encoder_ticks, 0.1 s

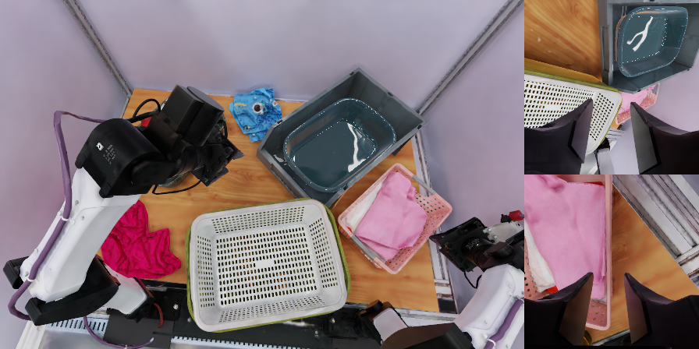R joints -52 71 56 -48 -20 1, 207 -475 134, 53 -13 -84, -67 -68 -31, 37. L joints -40 97 129 -86 -13 -83, 291 72 351, 58 -19 -80, 56 -62 55, 45. Camera 39 -11 831, 42 2 -91, 8 -100 1
1456,2854,2687,1501,1823,2064,37,1597,3155,3518,1068,1897,1104,45

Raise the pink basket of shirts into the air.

1456,2858,2688,1503,1830,2067,37,1601,3151,3507,1035,1908,1109,45
